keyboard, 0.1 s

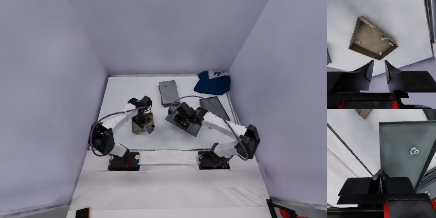R 114 835 342, -39 90 19, 52 5 85, 2. L -170 847 394, -1 100 -1, -67 -2 -74, 37. Camera 969, 0 87 50, 100 0 0

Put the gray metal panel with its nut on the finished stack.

R> d11 r4 w9 e3 x2
